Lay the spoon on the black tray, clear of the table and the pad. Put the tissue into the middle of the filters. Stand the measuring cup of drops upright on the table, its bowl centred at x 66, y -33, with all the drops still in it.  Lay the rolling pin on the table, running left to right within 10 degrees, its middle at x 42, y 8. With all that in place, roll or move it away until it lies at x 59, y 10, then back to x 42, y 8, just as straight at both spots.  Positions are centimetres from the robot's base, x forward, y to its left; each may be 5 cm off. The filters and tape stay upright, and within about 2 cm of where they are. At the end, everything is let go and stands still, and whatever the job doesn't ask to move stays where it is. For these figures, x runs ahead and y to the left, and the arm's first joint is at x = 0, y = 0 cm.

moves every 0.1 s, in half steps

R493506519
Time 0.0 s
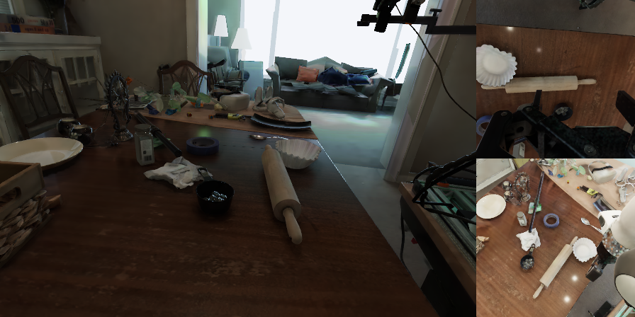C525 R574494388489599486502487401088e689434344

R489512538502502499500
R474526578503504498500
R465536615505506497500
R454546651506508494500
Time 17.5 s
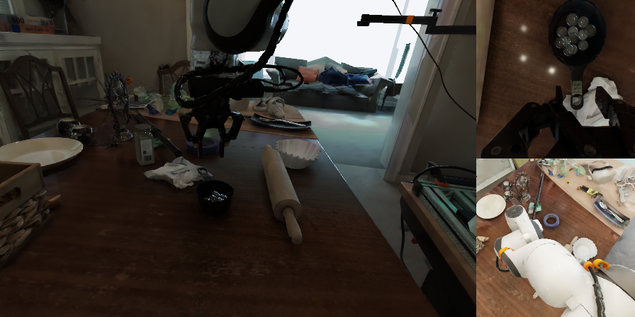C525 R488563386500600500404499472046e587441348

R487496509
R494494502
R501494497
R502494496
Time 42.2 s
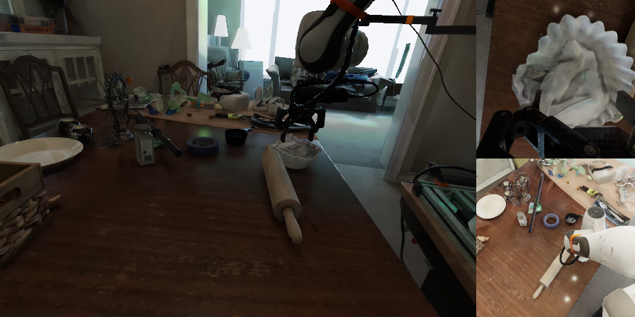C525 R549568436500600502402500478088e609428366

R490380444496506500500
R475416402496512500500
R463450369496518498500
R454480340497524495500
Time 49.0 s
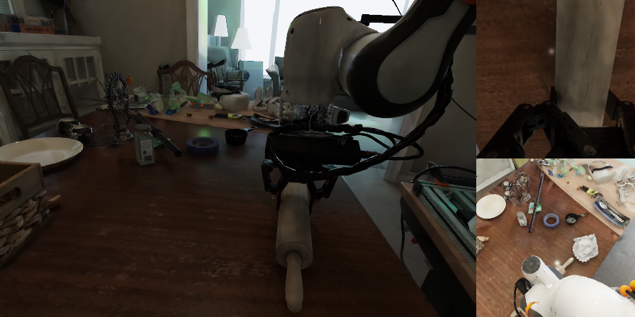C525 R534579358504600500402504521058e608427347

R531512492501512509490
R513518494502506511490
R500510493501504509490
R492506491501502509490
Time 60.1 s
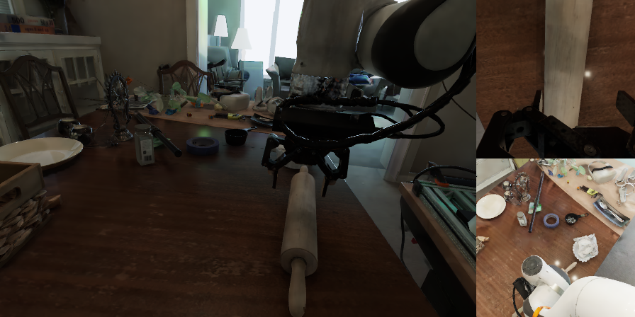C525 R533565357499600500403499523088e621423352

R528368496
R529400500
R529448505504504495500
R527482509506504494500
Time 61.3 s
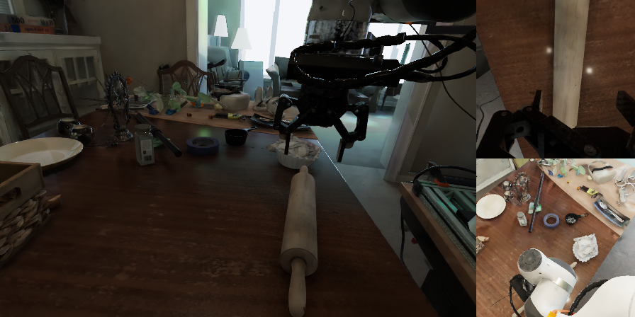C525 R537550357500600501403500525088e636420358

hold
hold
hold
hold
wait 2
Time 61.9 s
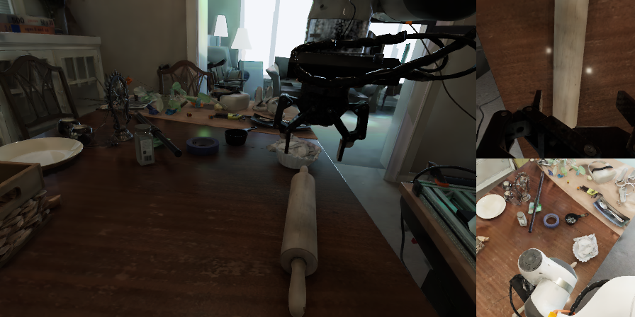C525 R537550357500600501403500525088e637420358

hold
hold
hold
hold
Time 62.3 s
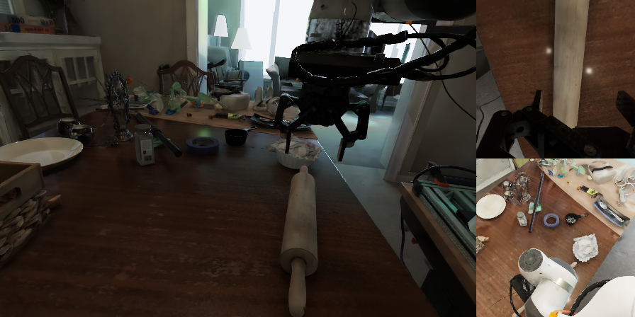C525 R537550357500600501403500525088e637420358

hold
hold
hold
hold
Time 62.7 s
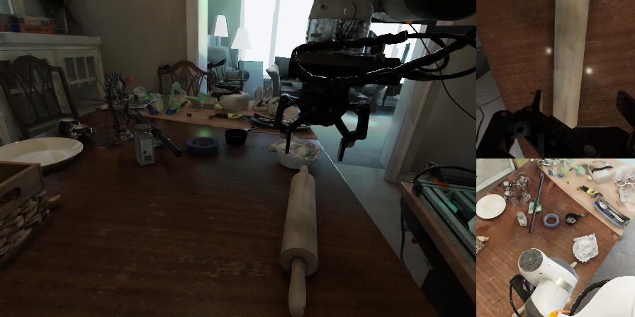C525 R537550357500600501403500525088e637420358

hold
hold
hold
hold
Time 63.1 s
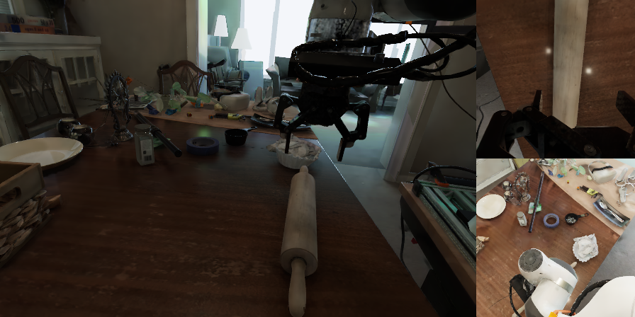C525 R537550357500600501403500525088e637420358

done
